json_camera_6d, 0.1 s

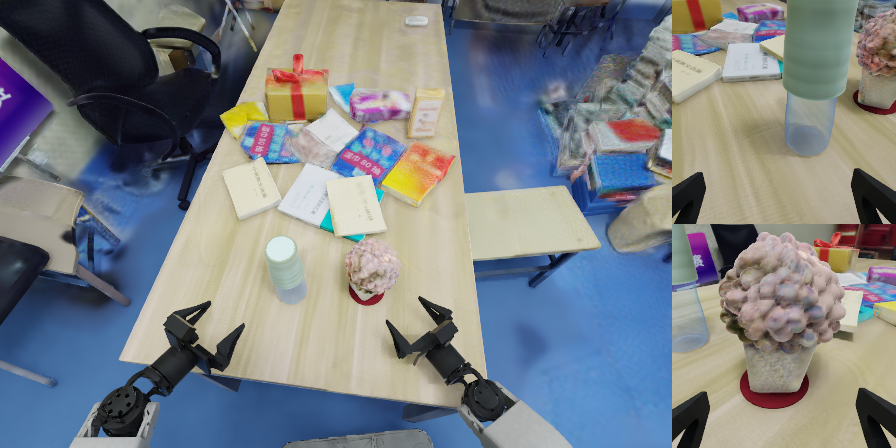R 154 194 724, -56 -65 52, 83 -47 30, 89. L -229 189 671, 51 -53 68, 85 44 -29, 89. Base. Head -5 56. Camera 799, 0 -55 -83
{"right": {"position": [0.154, 0.194, 0.724], "rotation": [-0.050, -0.597, -0.801, 0.827, -0.474, 0.302], "gripper": 0.089}, "left": {"position": [-0.229, 0.189, 0.671], "rotation": [0.146, -0.721, -0.678, 0.848, 0.445, -0.290], "gripper": 0.089}, "base": [0.000, 0.000, 0.000], "head": [-0.088, 0.983]}

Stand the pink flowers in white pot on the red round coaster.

{"right": {"position": [0.155, 0.197, 0.717], "rotation": [-0.049, -0.598, -0.800, 0.827, -0.474, 0.303], "gripper": 0.090}, "left": {"position": [-0.228, 0.189, 0.671], "rotation": [0.147, -0.720, -0.679, 0.847, 0.445, -0.289], "gripper": 0.090}, "base": [0.000, 0.000, 0.001], "head": [-0.088, 0.984]}
